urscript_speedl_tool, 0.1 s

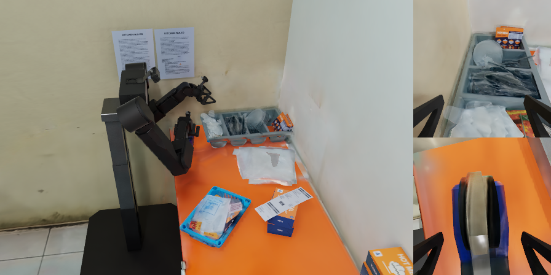R -110 1203 1789, 6 85 52, 99 0 -11, 99. L 29 1009 1894, 87 44 22, 24 0 -97, 98. Camera 1262, 0 56 83, 100 0 0

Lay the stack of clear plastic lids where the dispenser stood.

speedl(in_tool([0.025, 0.023, -0.217, -0.05, 0.50, 0.04]), a=5) # right
rq_move(0) # right
speedl(in_tool([0.000, 0.000, 0.000, 0.00, 0.00, 0.00]), a=5) # left
rq_move(0) # left
